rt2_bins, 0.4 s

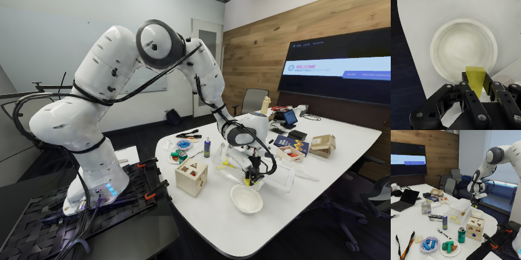R 585 -275 144, 0 -11 -99, 25 96 -10, 30. Camera 132 -511 647, 46 77 -45, 86 -51 0

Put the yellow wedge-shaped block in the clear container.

0 149 212 142 130 127 52 255
